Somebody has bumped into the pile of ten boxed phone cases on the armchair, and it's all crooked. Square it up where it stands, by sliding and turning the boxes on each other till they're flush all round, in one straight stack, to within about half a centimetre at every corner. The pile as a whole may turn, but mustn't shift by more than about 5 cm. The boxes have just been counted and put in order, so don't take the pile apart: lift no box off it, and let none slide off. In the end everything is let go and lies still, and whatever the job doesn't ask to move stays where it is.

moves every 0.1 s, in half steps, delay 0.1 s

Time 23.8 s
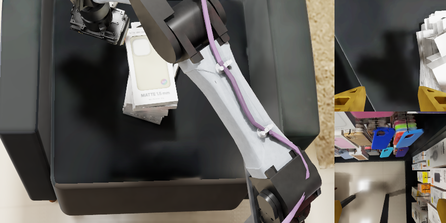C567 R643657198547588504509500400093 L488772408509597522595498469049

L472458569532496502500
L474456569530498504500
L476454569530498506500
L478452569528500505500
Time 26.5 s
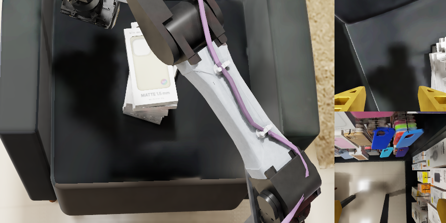C567 R643657198547588504509500400093 L484766417507593536596503472049

L494574494500502498500
L496598492
L507616482494502496500
L515618481494502494500
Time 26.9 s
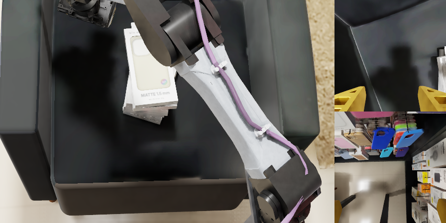C567 R643657198547588504509500400093 L482770419506592538596506472049

L513608483496502496500
L507598486
L511582487
L519572481
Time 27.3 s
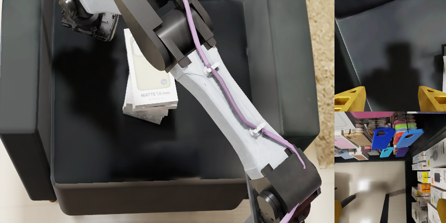C567 R643657198547588504509500400093 L483780418507593537596504472049

L527562475
L540562468496502496500
L544560462494502494500
L536548466496502496500
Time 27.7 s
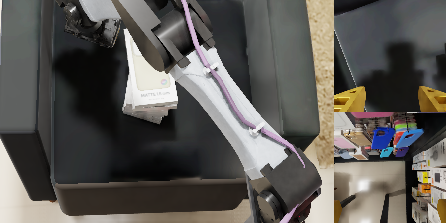C567 R643657198547588504509500400093 L485785416507593537596504472049

L526538471
L519534473
L515524481
L513520487
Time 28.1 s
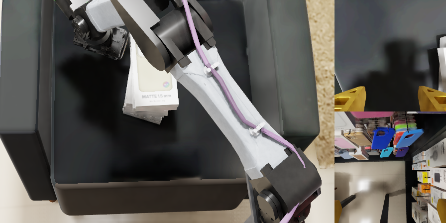C567 R643657198547588504509500400093 L489790412508593535596503471049

L513520491
L517522491
L520526491
L525530489
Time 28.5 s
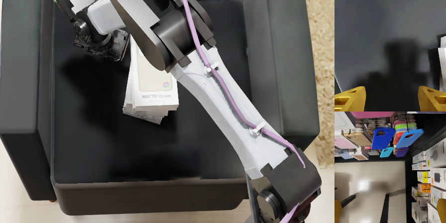C567 R643657198547588504509500400093 L489791412507593537596504471049

L527534487
L525532483
L523532481496498494500
L521532479494498494500
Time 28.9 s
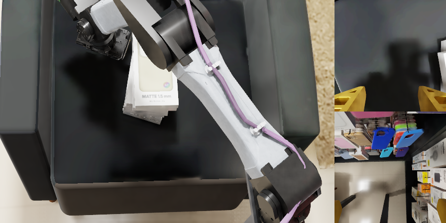C567 R643657198547588504509500400093 L490791414506592538595506470049

L521532479494498494500
L521532479494498494500
L521532479494498494500
L519530479494498494500
L519528481494498494500
L515524485496500496500
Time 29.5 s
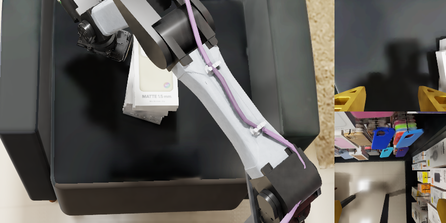C567 R643657198547588504509500400093 L490792413506593537596505471049

L513522487
L511518489
L506512492
L504506494
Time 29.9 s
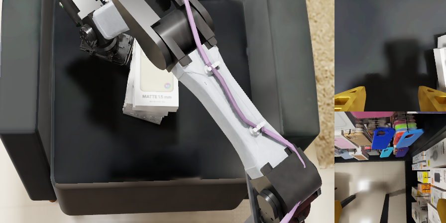C567 R643657198547588504509500400093 L492794412507593537596504471049

L504504496
L504502496
L504502496
L504502496
L502502498
hold
L494506504498504496500
L483510509496506492500
L481516515496506492500
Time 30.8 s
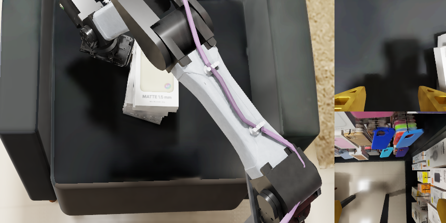C567 R643657198547588504509500400093 L492796411508593536596503471049

L479510519500506492500
L485506519502506496500
L483508521504504498500
L487510519
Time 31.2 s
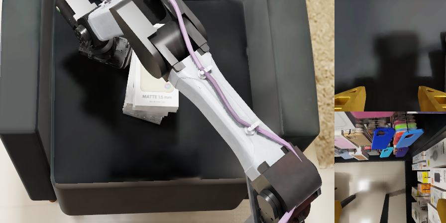C567 R643657198547588504509500400093 L492802413512594533595499468049

L487512521
L495498520
L501486518
L507474518
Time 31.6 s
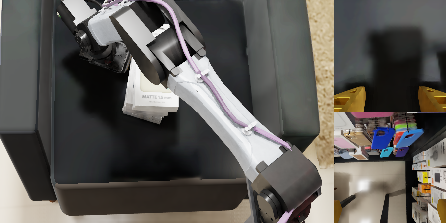C567 R643657198547588504509500400093 L492807413513594532595498468049

L515470521
L513462525
L508454534508500502500
L510454535506500502500
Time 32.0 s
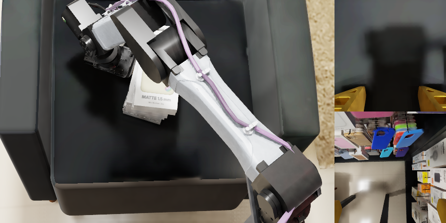C567 R643657198547588504509500400093 L495808411514594532595497468049

L508452532506500502500
L508452530506500502500
L509454528508500502500
L502454530506500502500
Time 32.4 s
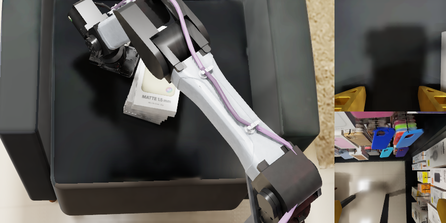C567 R643657198547588504509500400093 L498808411514594532595497468049

L496454530506500502500
L492454530
L492454530
L492454530
L492454530
L493454528
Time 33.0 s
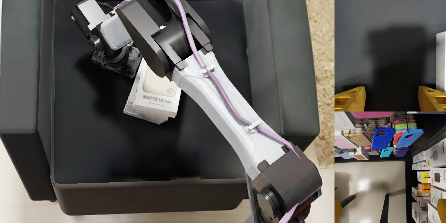C567 R643657198547588504509500400093 L499808411513594532595498467049

L491460526506498500500
L487470519
L483486509
L486498499
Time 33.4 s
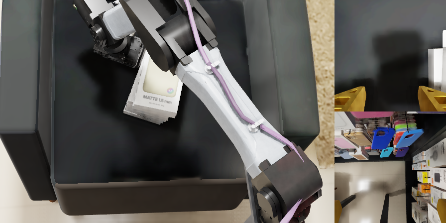C567 R643657198547588504509500400093 L499803415514593534594498467049

L490502499
L492502502
L492502502
L492502502
L492502502
L492500504
L494500504
